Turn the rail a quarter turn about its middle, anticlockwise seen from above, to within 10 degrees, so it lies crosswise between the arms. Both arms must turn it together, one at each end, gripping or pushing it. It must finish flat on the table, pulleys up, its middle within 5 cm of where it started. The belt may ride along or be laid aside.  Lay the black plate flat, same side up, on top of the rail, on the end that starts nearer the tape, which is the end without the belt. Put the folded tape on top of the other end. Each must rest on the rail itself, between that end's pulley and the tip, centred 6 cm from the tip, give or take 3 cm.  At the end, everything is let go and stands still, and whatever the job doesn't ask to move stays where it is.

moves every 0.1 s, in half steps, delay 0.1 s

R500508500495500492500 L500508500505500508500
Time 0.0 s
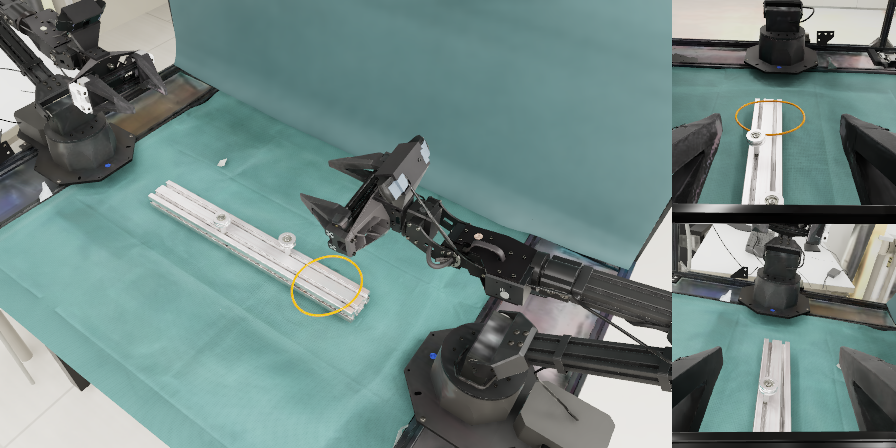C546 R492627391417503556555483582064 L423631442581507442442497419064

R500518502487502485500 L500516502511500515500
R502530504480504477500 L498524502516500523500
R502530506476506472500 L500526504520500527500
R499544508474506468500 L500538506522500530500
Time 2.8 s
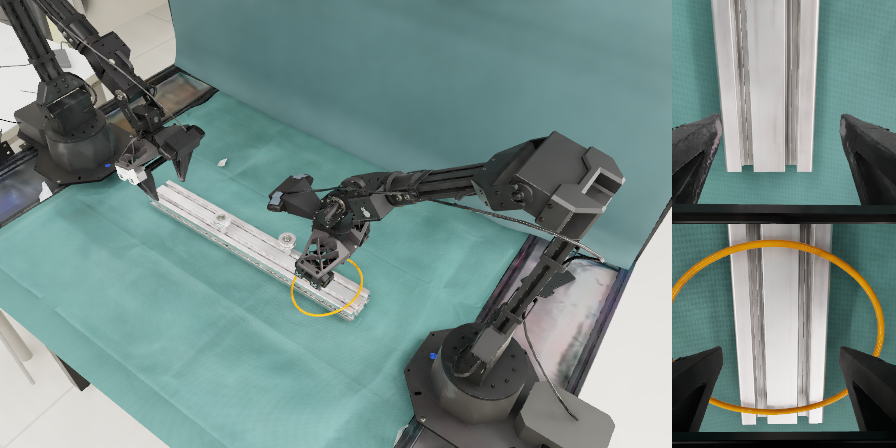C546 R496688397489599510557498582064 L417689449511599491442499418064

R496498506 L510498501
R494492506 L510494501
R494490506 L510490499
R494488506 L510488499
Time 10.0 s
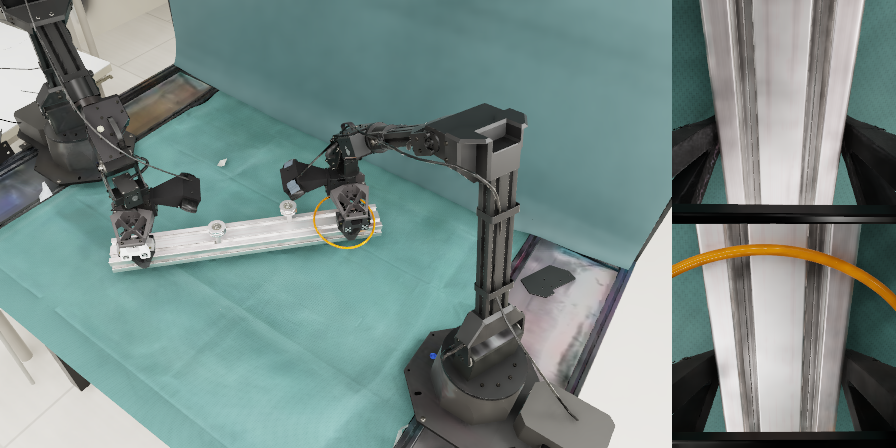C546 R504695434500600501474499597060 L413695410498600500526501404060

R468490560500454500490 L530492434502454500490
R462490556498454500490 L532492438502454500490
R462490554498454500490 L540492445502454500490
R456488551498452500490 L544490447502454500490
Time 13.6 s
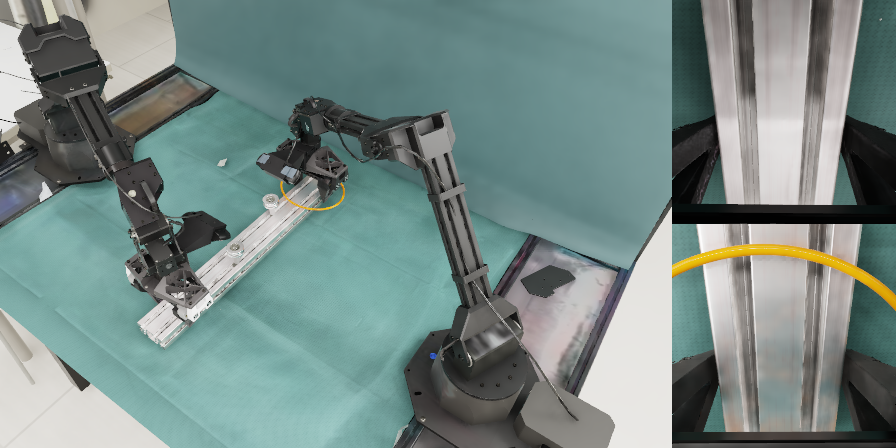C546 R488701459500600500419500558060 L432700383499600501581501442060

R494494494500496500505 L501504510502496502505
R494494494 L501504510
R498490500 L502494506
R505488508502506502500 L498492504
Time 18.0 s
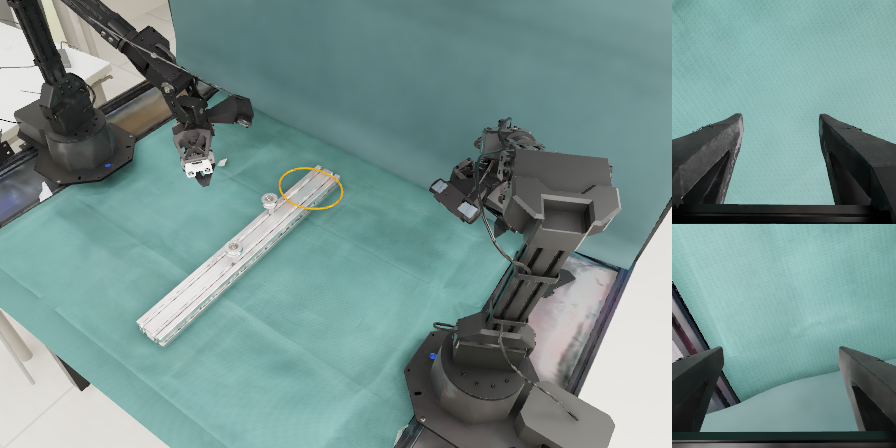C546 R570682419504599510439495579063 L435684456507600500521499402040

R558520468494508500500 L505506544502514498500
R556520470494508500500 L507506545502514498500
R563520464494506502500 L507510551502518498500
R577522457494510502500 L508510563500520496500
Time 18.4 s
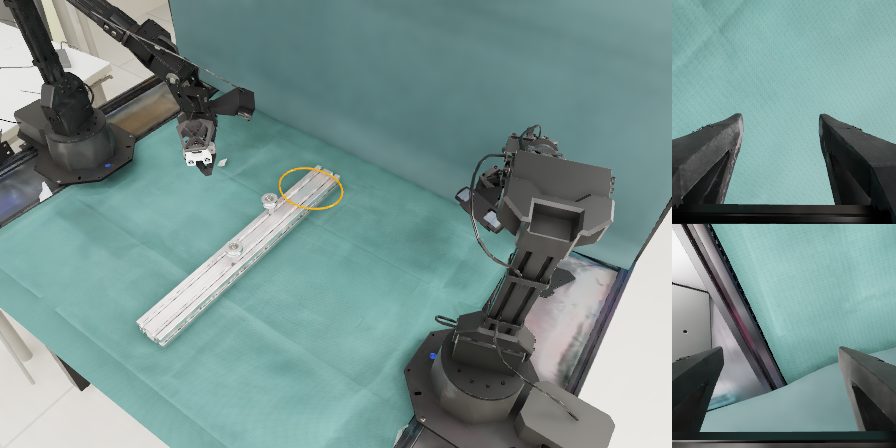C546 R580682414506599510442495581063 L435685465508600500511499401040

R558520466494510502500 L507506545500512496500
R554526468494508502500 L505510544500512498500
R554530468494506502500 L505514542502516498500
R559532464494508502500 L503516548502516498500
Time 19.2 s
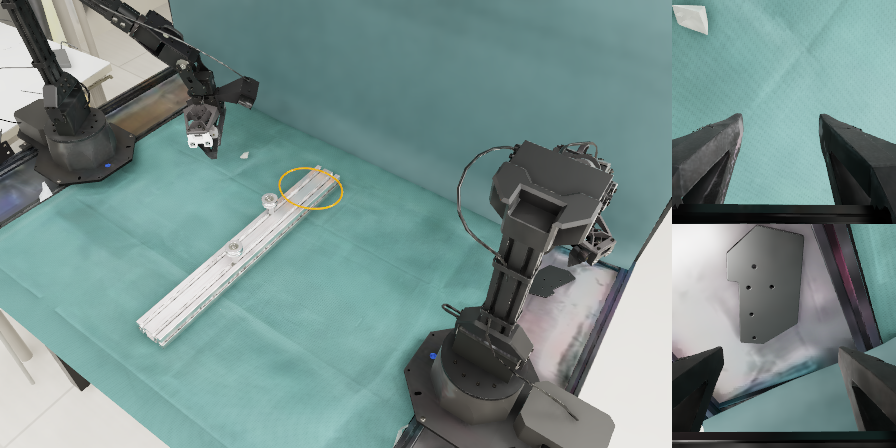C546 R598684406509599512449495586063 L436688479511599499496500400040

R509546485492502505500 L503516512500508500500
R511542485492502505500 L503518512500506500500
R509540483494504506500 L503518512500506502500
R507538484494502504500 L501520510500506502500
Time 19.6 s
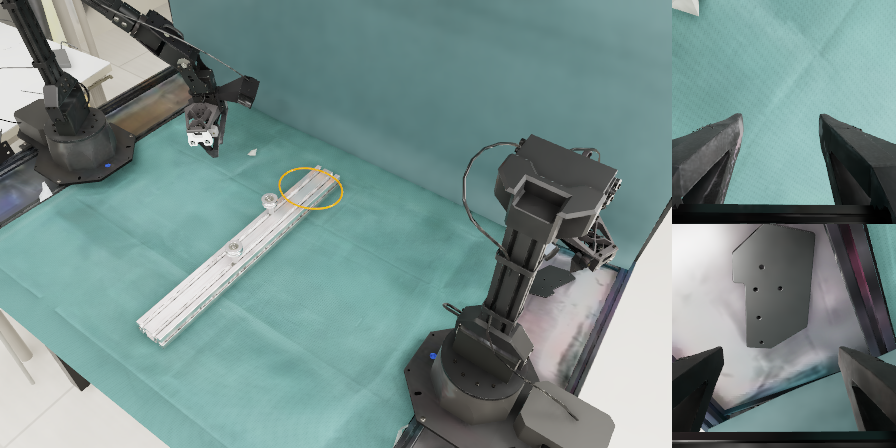C546 R599687406509599511449495586063 L436688482512599499493500400040

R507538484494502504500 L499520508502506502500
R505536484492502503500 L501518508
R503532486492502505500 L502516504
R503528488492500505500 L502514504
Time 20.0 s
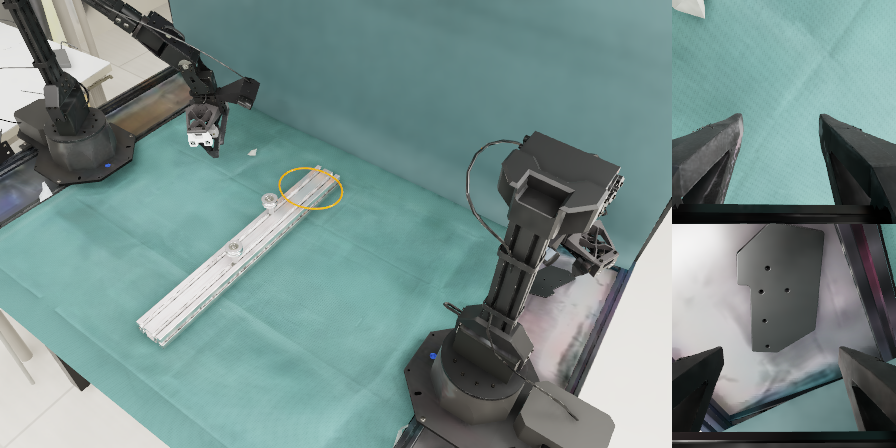C546 R600690405509599511450495587063 L436690483512599499492500400040

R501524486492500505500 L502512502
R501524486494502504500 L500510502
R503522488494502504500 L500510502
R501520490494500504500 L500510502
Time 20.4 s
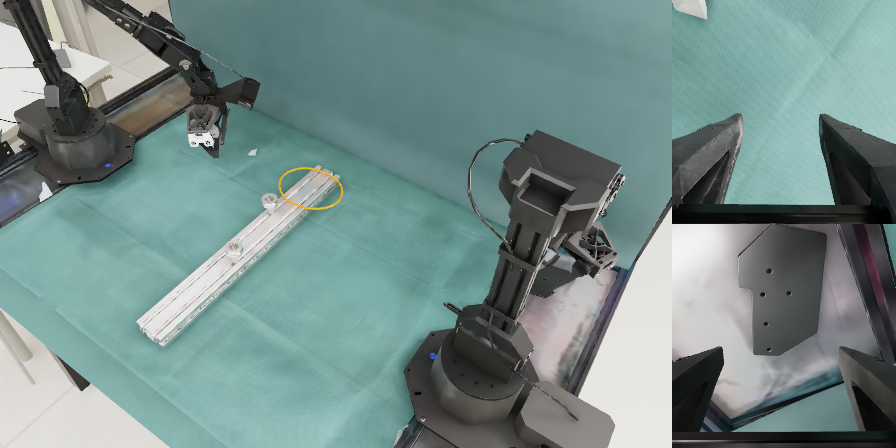C546 R601691405509599511450495587063 L436690483512599499491500400040

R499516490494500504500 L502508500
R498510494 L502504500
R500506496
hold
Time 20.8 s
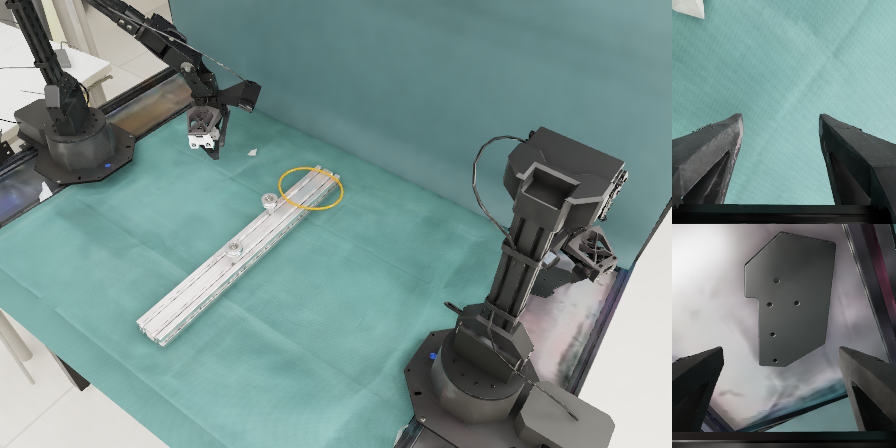C546 R601693404508599509451496587063 L436691483511599499490500400040

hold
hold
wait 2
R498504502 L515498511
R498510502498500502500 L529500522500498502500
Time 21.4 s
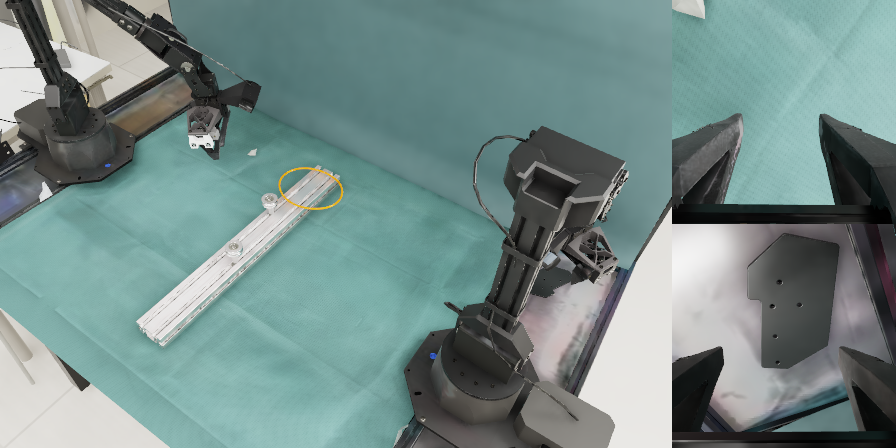C546 R601693404507599508451497587063 L436692484511599499490501401040

R498516506498500504500 L548498535500494504500
R497520510496500504500 L557498544500492506500
R499518514498500504500 L563500546498490506500
R501516516498500502500 L561502546498490506500
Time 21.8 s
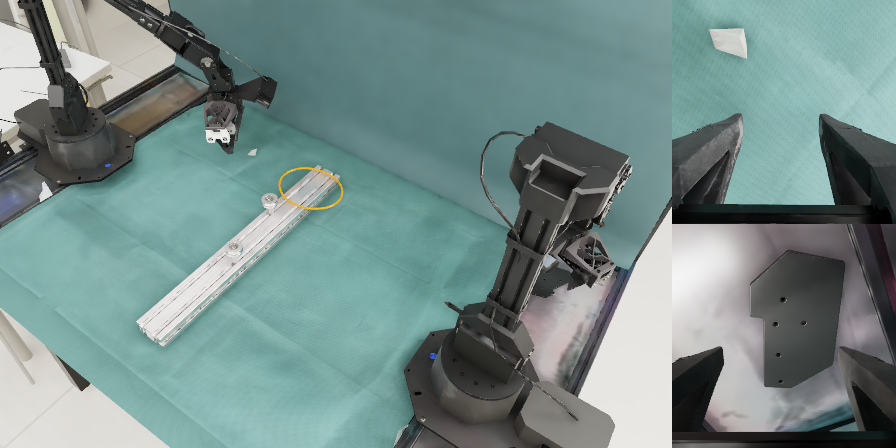C546 R600697402504600504451498587063 L445692491507600500494500400040

R503508518 L540500529500494502500
R503504520502500500500 L529510518500494502500
R501504520 L525518514500494504500
R501500520502500500500 L519514509
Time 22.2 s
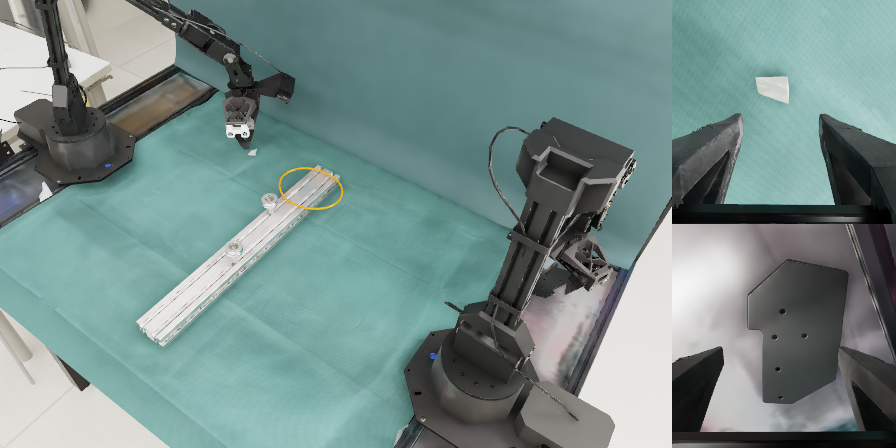C546 R600700403502600502451499587063 L451695495504600499497499400040

R503504518500500500500 L510512507
R503510516498500502500 L508512505500494500500
R501510514 L506516502500494502500
R501506516 L506518500500496504500
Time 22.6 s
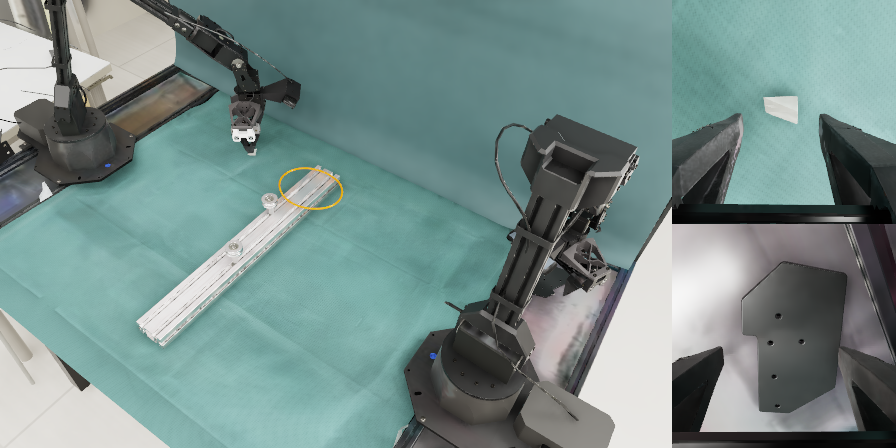C546 R600702403501600501452500588063 L452698496502600499499499400040

R501504514500498500500 L508510499
R501504512 L504508500500498502500
R499506512 L506508500
R499506510 L504508500500498502500
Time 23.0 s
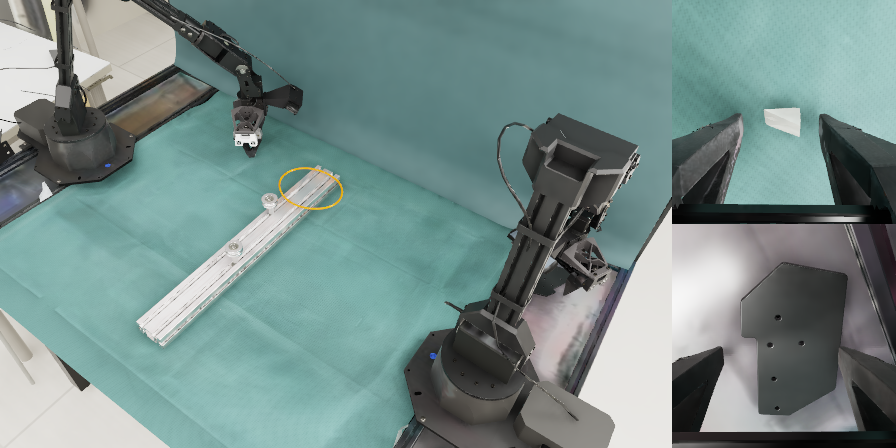C546 R600702404500600500452500587063 L452701496500600499499499400040

R497508510498500502500 L506508500
R499508510 L504508498500496502500
R497510508 L502508498
R497508508 L498508498
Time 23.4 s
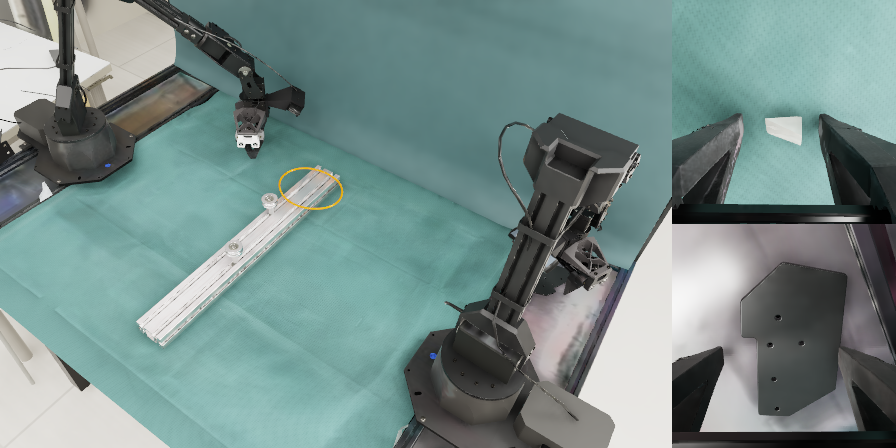C546 R600702404500600500452500588063 L453701497499600499500499400040

R495510508 L498508498
R496508506 L498506498
R496508506 L498508498
R496508506 L498508498
R497508508 L498506498
R498510506 L498506498
R496508506 L496508498
R495508508 L498508498
R497508508 L498506498
R496508506 L498506498
R496508506 L498506498
R495504508500498500500 L498506498
R495496508502498498500 L498502498
R497492510504498496500 L498500500
R495494510
R495492512
R497492514
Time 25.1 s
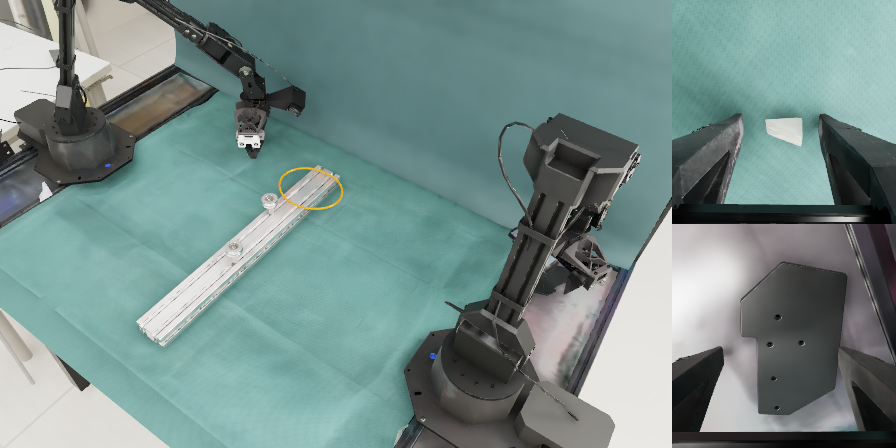C546 R601702405501600500451500587063 L453701497499600499500499400040

R497492514
R497492512
R499492512
R499492512
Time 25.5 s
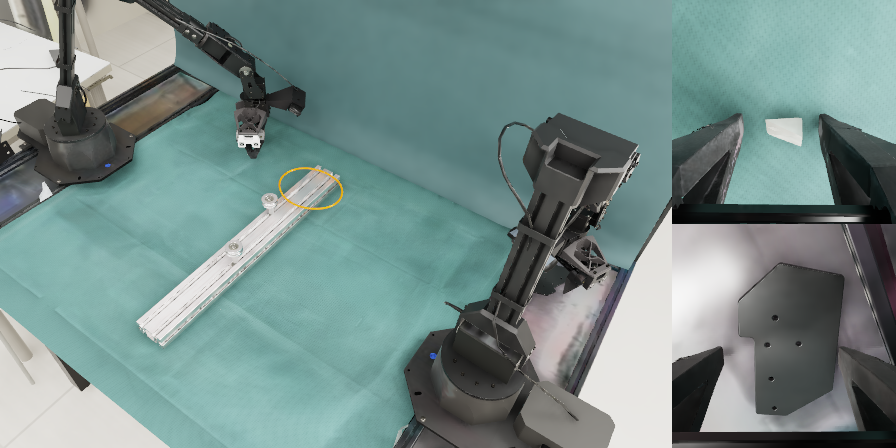C546 R600702405501600500451500587063 L453701497499600499500499400040

R499492512
R501492510
R501492510
R504494506
R502496504
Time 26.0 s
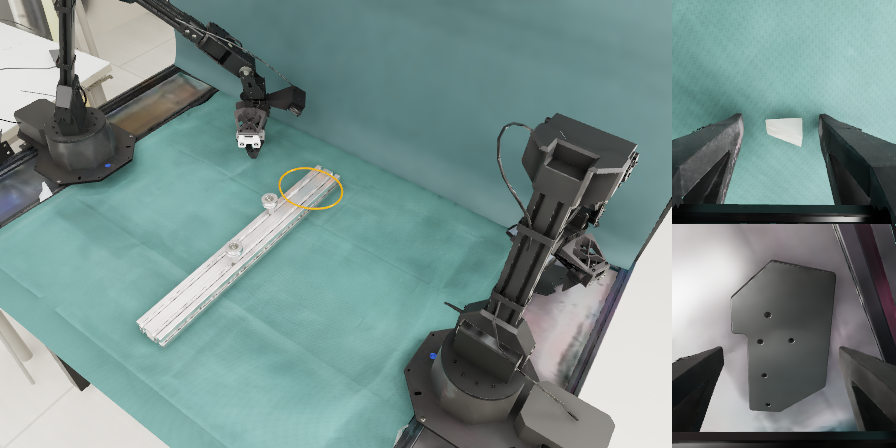C546 R600701406501600501451500587063 L453701497499600499500499400040

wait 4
R502506500
R502512500498500502500
R500514500
R500518500496500504500
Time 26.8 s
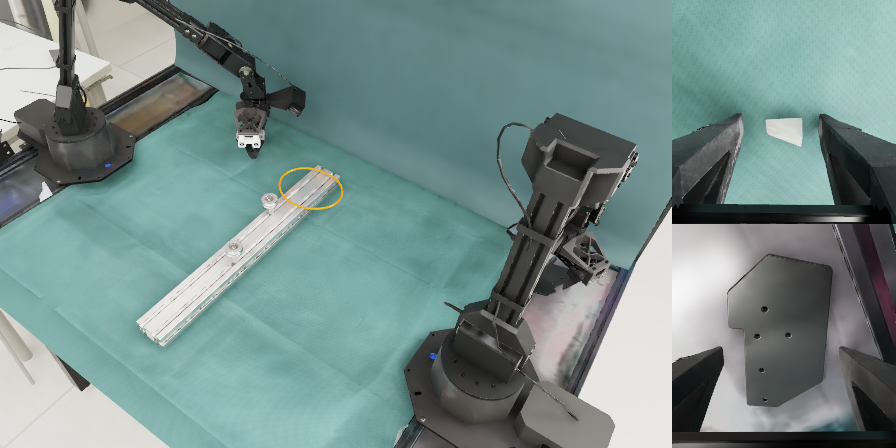C546 R600701407501600501451499587063 L453701497499600499500499400040

R500514500
R498512498
R498510498
R498510498
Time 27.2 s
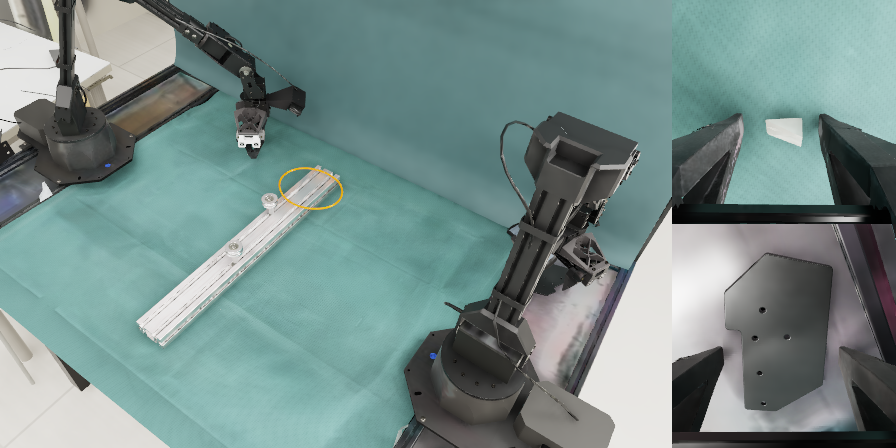C546 R600702407501600501451500587063 L453701497499600499501499400040

R500508498
R498508496
R498506498
R500504498
R498506496
R498504498
R498504498
R498504498
R500504498
R498504498
R498504496
R498504498
R498504498498500502495 L500502500500500500495
R498504498498500502495 L500500500500500500495
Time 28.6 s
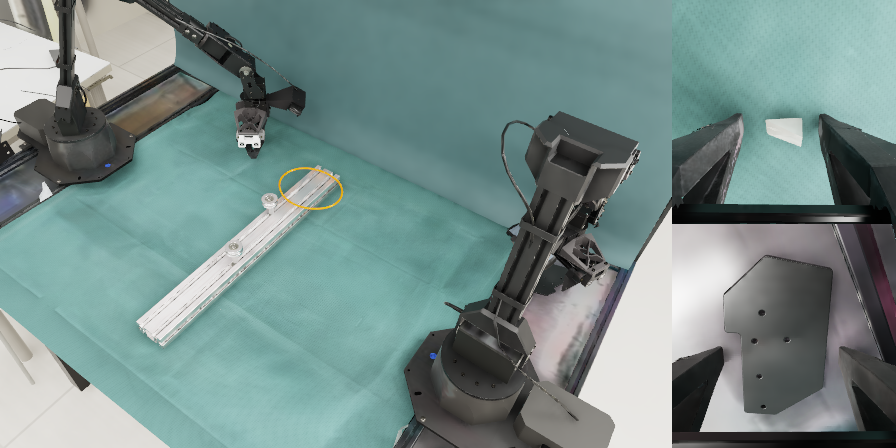C546 R600703407500600500451500587063 L453701497499600499500499400039

R500504498498500500494 L498502498500500500494
R500504496498500500494 L498502496500502500494
R498504496498500500494 L498502496498502500494
R500504494498500500494 L498502494498502500494
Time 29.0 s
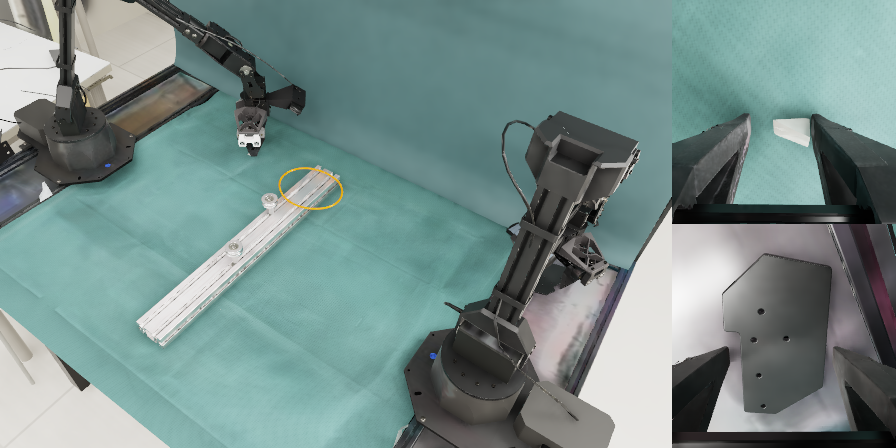C546 R600703408500600500451500587055 L453701498499600500501500400030

R498504494498500502494 L499502492498502502494
R501504492498500502494 L499502490498502502494
R501504492498500502495 L501500490500502500494
R500504494498500500495 L501500490500504500494
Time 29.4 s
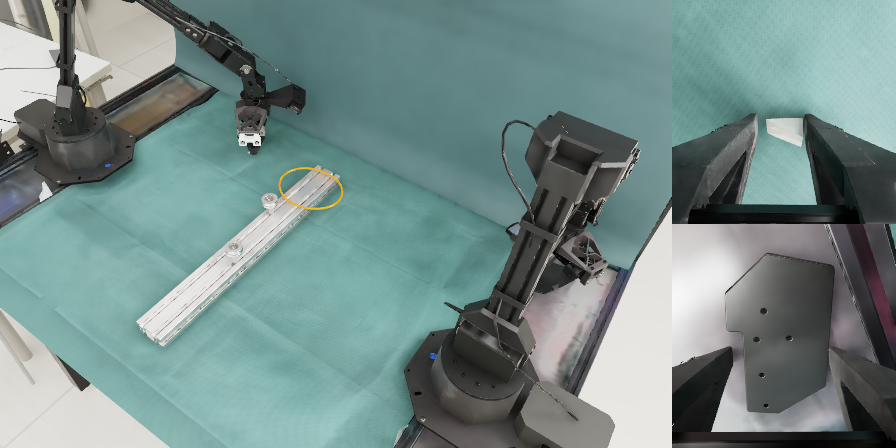C546 R600703408500600500451500587053 L453701498498600499502499400023

R501504492498500500507 L499502490498504500494
R501504492 L501500490498502500494
R501504492 L499500490498502500494
R501504492 L499502490498502500495
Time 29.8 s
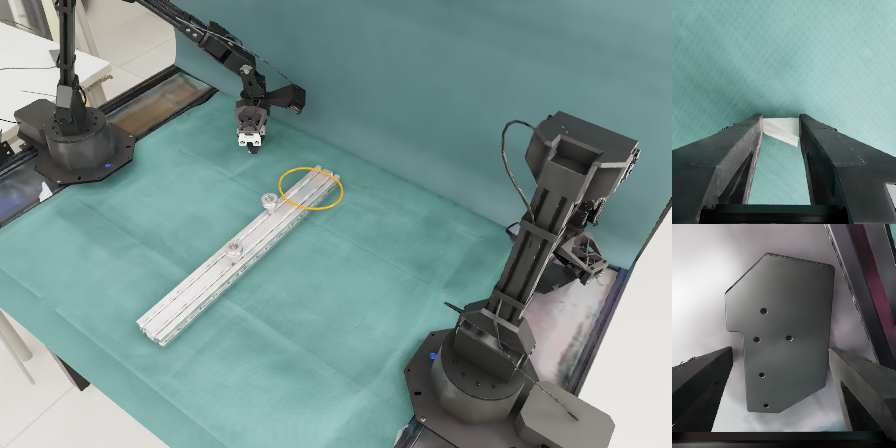C546 R600703408500600500451500587053 L453701498498600499502500400018

R499504492 L501500490500502500495
R501504492 L499500490500502500507
R501504492 L501500490
R501504492 L499500490
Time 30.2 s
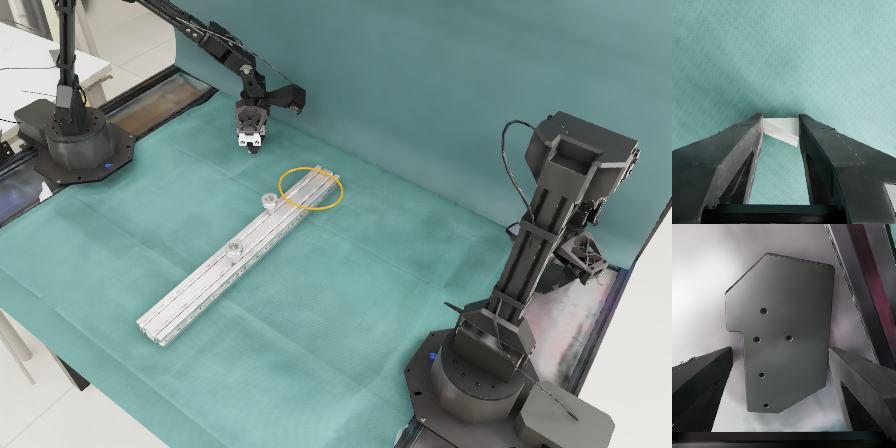C546 R600703408500600500451500587053 L453701498498600499502499400018

R501504492 L499500490
R501504492 L501500490
R501504492 L501500490
R499504492 L501500490
R499504492 L501500490
R501504492 L501500490
R501504492 L501500490
R499504492 L501500492
R501504492 L499500490
R500504494 L501500490
R501504492 L501500490
R501504492 L499500492
R501490492 L501496490
R501478492 L501492490
R503448492 L499482492500498500500
R508422497502498500500 L501472492500494498500
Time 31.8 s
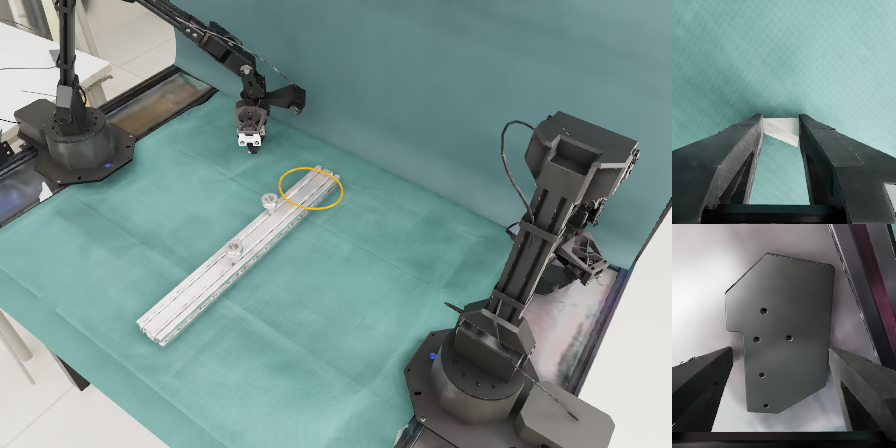C546 R599700406499600498450501587053 L452701497497600499501499400018

R510436501 L506474500500494496500
R492440503504498498500 L510464505500492494500
R473434508504496498500 L510456507500490494500
R463422514504494498500 L514450507503488492500
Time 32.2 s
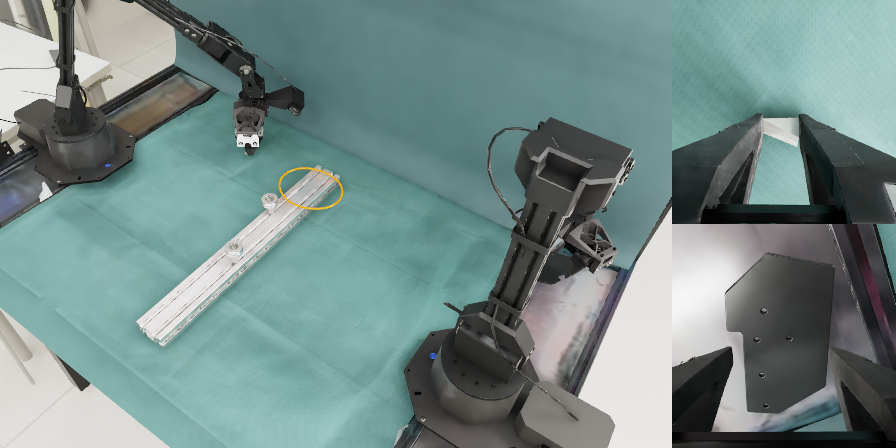C546 R598690406499600498449501586053 L451700496494600498506498400018

R443444520504492498500 L518448507503488490500
R430466523504494498500 L520448505503488490500
R418482523502494500500 L520448503503488490500
R437492512500494502500 L520456505503492492500
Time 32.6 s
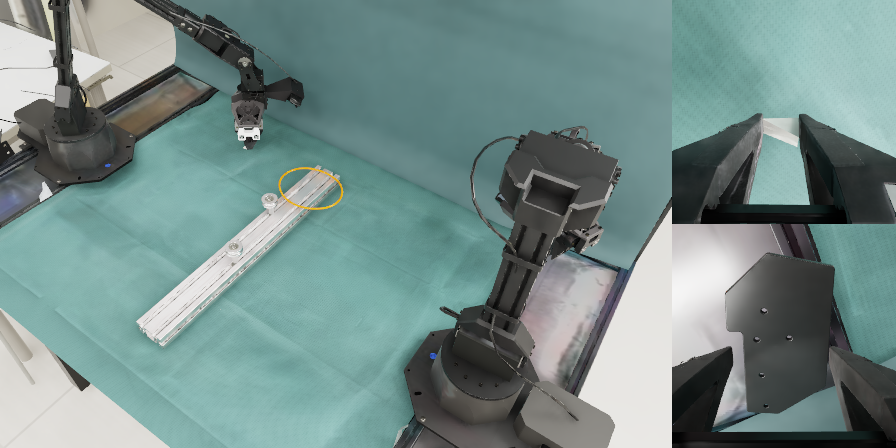C546 R588683410500600500446500584053 L451695496495600498514498401018

R437494510500494502500 L522456501503492490500
R433496510502496500500 L524456498503490490500
R417496514502494500500 L526452496503488490500
R437496510502494500500 L524458500503492492500
